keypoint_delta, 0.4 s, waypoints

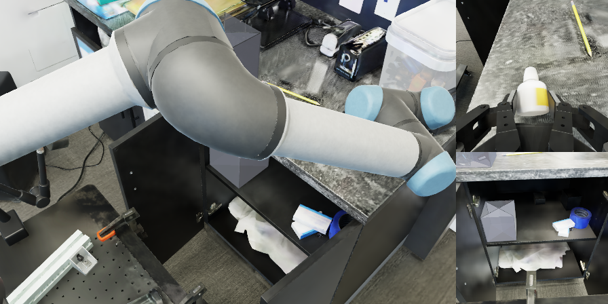R 262 744 728, -42 77 47, 62 -13 77, 39. Camera 1179, 0 74 68, 100 0 0

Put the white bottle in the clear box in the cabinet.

R426484518563519521498518465
